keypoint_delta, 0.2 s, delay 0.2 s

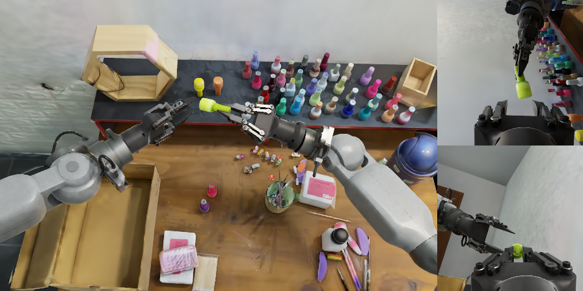R 9 680 428, -93 -27 24, 30 -25 92, 16. L -63 672 430, 77 11 63, -11 99 -4, 46. Camera 1076, 0 90 44, 100 0 0

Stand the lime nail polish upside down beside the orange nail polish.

R488490504513471516505479486 L498492496511491492498482497
